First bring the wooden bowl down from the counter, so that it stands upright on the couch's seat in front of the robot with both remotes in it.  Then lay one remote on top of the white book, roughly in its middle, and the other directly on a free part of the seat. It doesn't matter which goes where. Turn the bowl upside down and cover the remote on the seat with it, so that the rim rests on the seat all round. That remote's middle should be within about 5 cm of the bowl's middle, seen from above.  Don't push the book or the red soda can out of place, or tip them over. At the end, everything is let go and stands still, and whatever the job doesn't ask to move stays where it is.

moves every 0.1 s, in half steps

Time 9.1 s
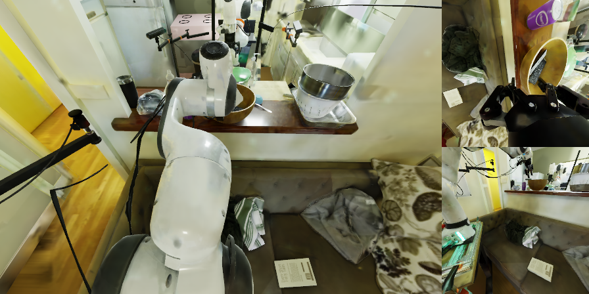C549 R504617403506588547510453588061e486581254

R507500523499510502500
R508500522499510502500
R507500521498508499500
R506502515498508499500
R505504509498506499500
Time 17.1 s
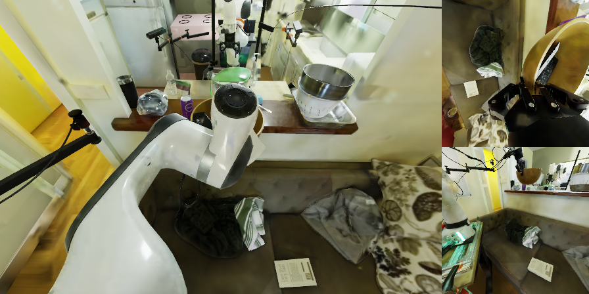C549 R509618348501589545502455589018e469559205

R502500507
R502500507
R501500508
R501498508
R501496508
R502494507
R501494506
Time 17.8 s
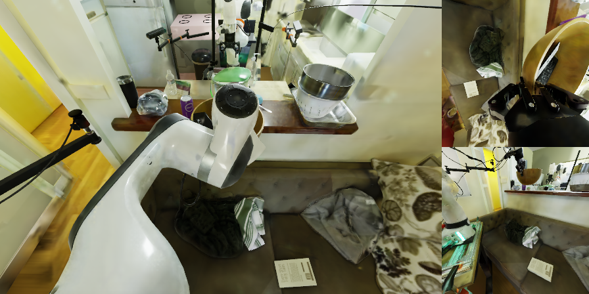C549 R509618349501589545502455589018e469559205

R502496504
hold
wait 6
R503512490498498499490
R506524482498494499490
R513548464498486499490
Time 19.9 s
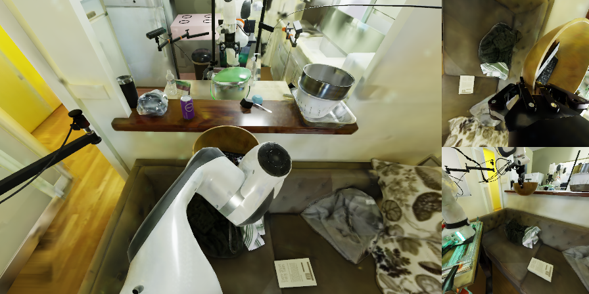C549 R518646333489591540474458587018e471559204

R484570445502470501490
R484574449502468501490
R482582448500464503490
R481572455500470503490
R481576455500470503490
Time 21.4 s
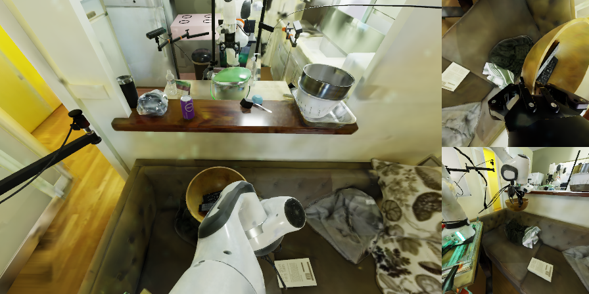C549 R522686315473592530434460564018e481561216

R470570454499468507490
R471574452499468507490
R471576450499466507490
R470582447498464509490
R470566451498470509490
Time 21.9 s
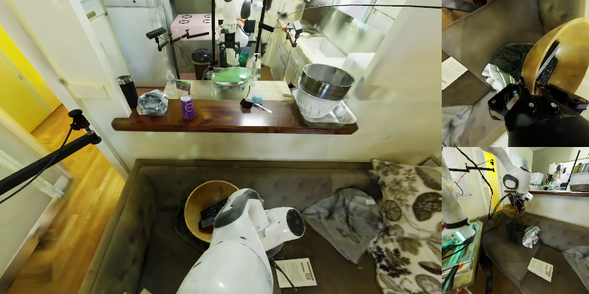C549 R523702308468592524423461549018e487564225

R472570451498468509490
R474570449498466509490
R475576448498462509490
R474564455497470510490
R474568455499468512490
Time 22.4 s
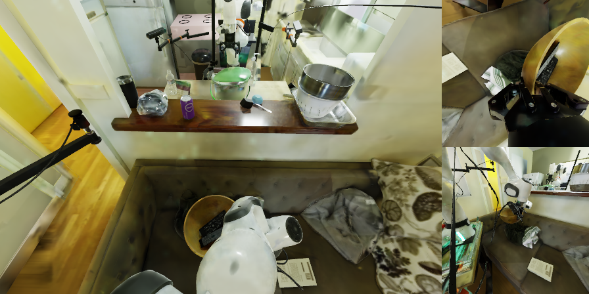C549 R524715302466593517415462536018e491568233

R473572454499466512490
R474578449499464512490
R470564454497470513490
R468568453497468513490
R468570453497466513490
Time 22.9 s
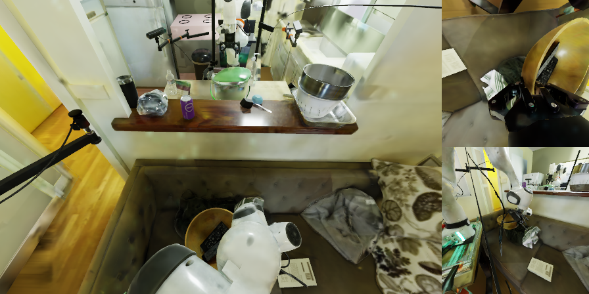C549 R526730296464593510409463520018e498576242

R466578449497462513490
R466564453497468513490
R465568447497468513490
R466570446496466515490
R465576440495462514490
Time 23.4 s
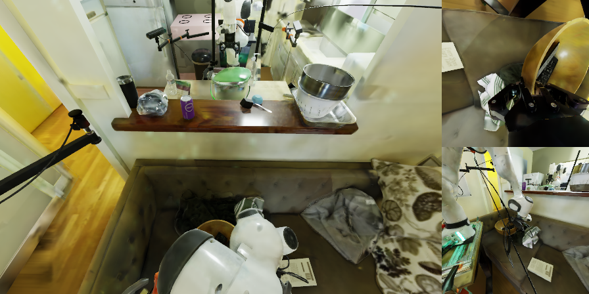C549 R528745291463593504407463504018e504584250

R464562445495466514490
R464568442495466514490
R463570441495464514490
R462576435495462514490
R460560441493468515490
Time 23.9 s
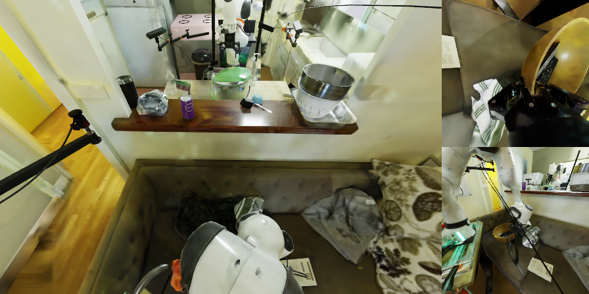C549 R529759286464593497407464488018e510594256

R453564440493472515490
R447568441493474515490
R443570440495476514490
R431576439493480515490
R421578439495486516490
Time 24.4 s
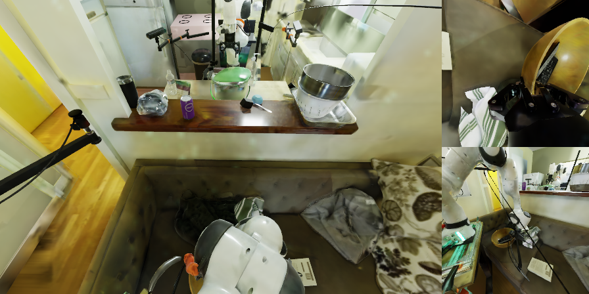C549 R527774281466594492409465479018e514606260

R420568443495488516490
R422566447495492516490
R424564451495494516490
R433554459495494516490
R441544462497494518490
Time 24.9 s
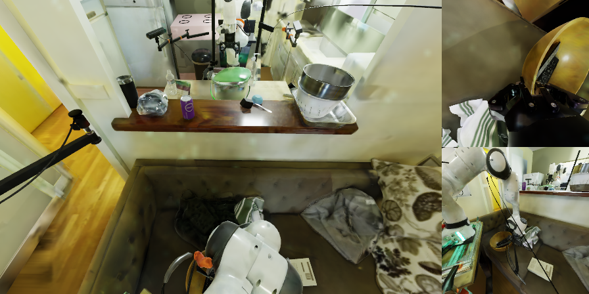C549 R522787277465593491409464477017e518617263

R446528466498494516490
R449520465496494515484
R443514463496494515529
R441510462493494515530
R438508462493494515530
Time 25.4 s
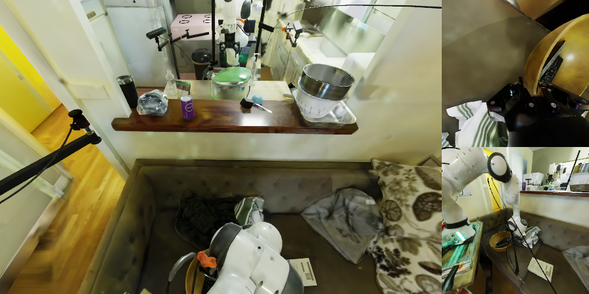C549 R522790278464593492410464477029e520620263

R445506460495494514520
R451506459495494514511
R453504459495494514500
R457502461494496511500
R469498471495496509500
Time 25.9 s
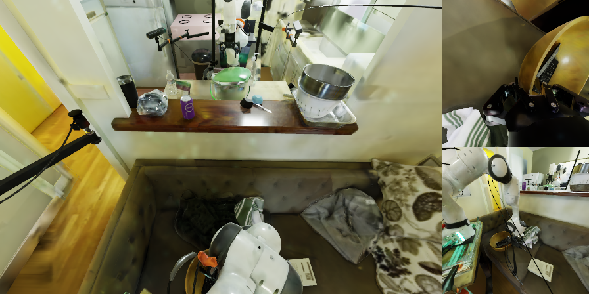C549 R517791275461591490412460476045e520621263

R482494484
R491492493
R492492494
R494494495
R495494496
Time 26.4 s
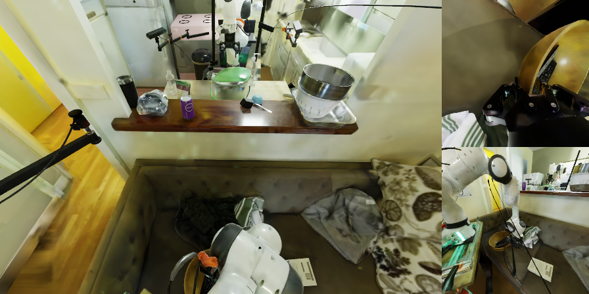C549 R516791273459591489413458476045e520621263

R503484500
R509474502
R521448506
R534426509
R541400512499504494500
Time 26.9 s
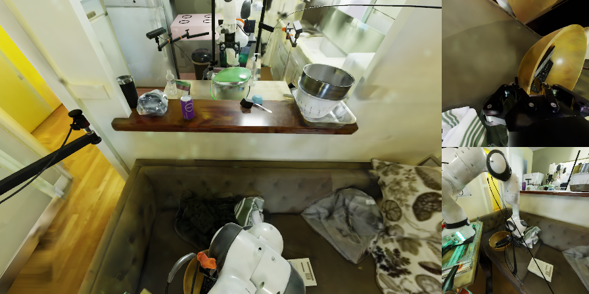C549 R516788274458590489414456475045e520618262

R542384515499506492500
R516390515495514486508
R493404515493520479508
R457436513491526473510
R433464514489532466500
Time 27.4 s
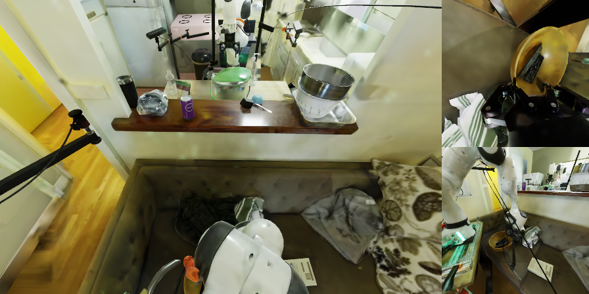C549 R516770276462592491410461482056e513602259

R439484513492528468500
R435496513491530465500
R438500515493532464500
R447500517494532465500
R443500519495532464508
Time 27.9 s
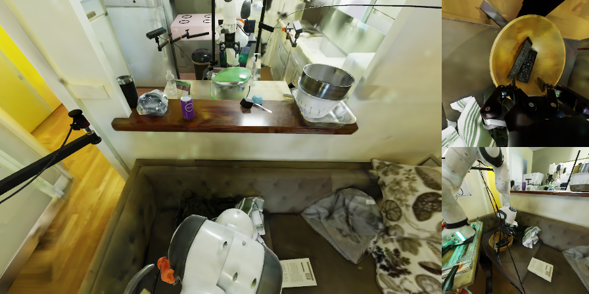C549 R500770277476596490403475499058e502599263

R446500521496532466508
R451502520497532468506
R468506518498526473500
R477508517498522476500
R485510516499520479500
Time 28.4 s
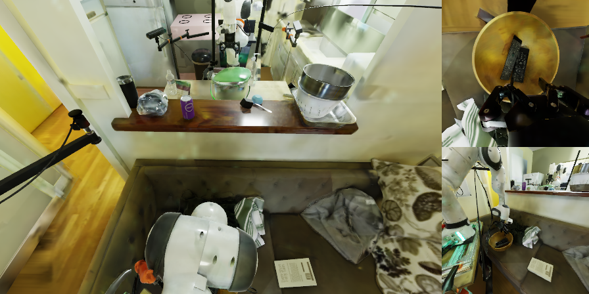C549 R489769278487599490401488511065e492599268

R488512516500520480500
R491512515500518480500
R492512517501516483500
R498510516501514483500
R498510519502514484500
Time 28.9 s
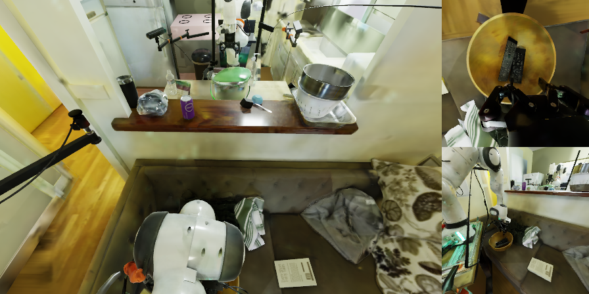C549 R484769278491599489402493517065e486600270

R498510519502514484500
R498510519502514484500
R501510518501512486500
R505510519503510487500e466516514
R511510519501510488500
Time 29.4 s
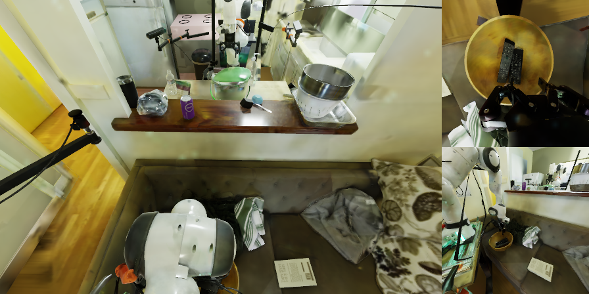C549 R482769277494599489402496521065e482600271

R516510522503508490500
R517512523503504490500e490516510
R516512525503502492500
R515512519503504492500
R510510510502504494500
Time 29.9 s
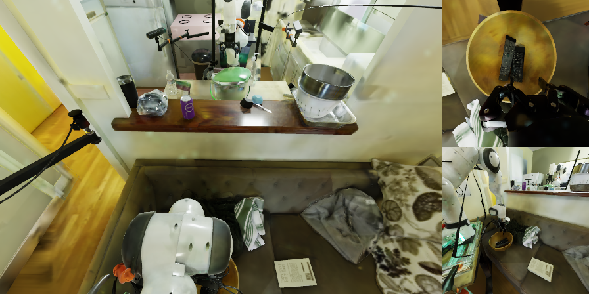C549 R483770280497599490403499522065e480601271

R504508505
R500504503
hold
R497498500
R497496500
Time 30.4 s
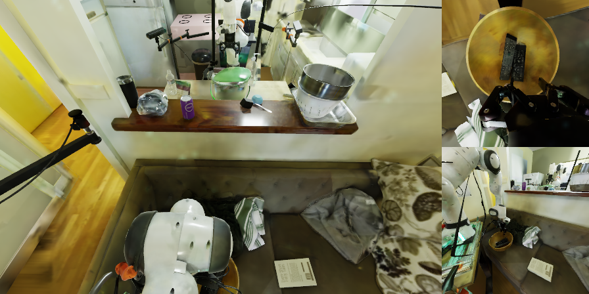C549 R484771280498599490403501523065e481602272

R496496499
R497496498
R497496498
R497496498
R498496499
R500496497
R500496497
R500496497
R506496505499502502500
R514496511499504502500
R522510520499506502500
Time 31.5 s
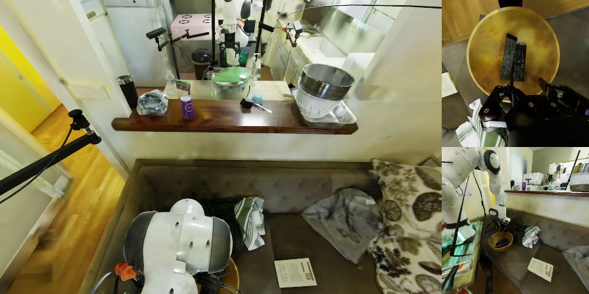C549 R485771280499599490403501524065e481603272

R526526528500508503500
R521554529500508503500
R517584523499508504500
R513588513498506503500
R509604505
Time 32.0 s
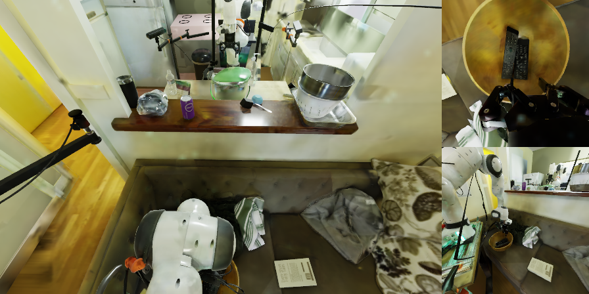C549 R488777283498599490404501528065e483609275

R504610501
R502610501
R500612500
R503610500
R504594501
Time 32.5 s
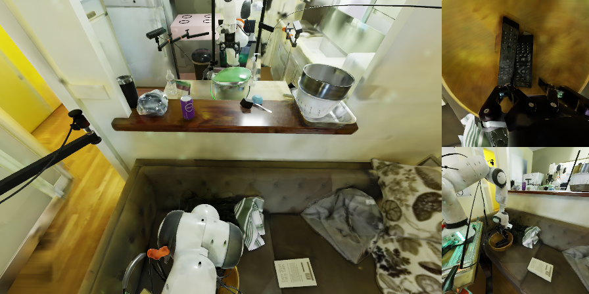C549 R487793282497599489404501530065e489625279

R504578501
R505562504
R505548504
R505540504
R506536502
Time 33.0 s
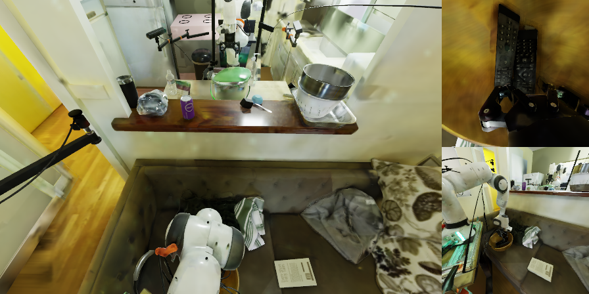C549 R487801282498599490405501530065e491633279

R504530501
R506528499
R503528500
R500526500
R496524502500496503460
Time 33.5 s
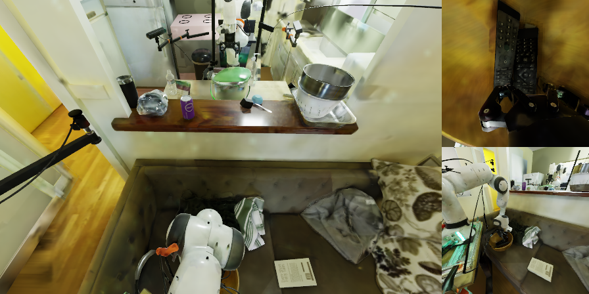C549 R487802282498599490405501530064e491635280

R492526504500496503460
R492526504500496503460
R490526503500496503460
R490526503500496503460
R490526503500496503460
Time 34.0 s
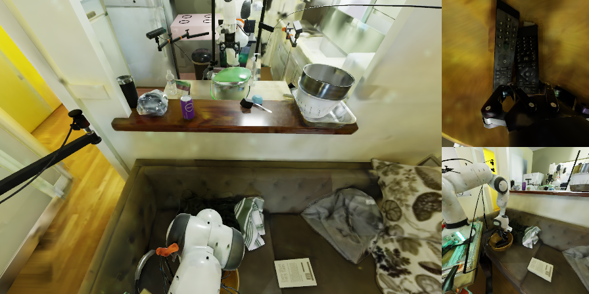C549 R487802282498599490405501530054e491635280

R490518503
R490512503
R490494503
R490476503
R493440502
R496406499
R504370495
